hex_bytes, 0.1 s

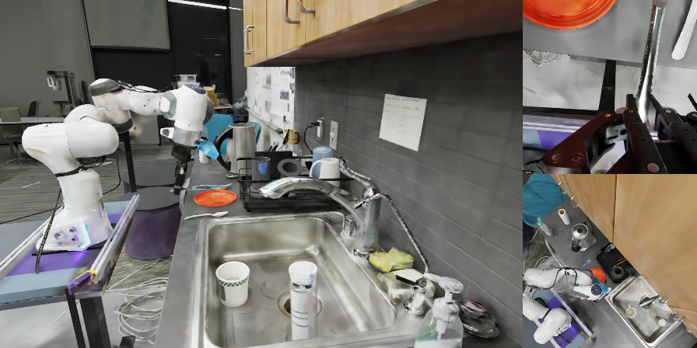R -285 350 947, -25 97 -2, 26 5 -96, 17. Camera 556, 0 30 95, 100 1 0

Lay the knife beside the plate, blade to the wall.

8527FC8757FF80180BFFF
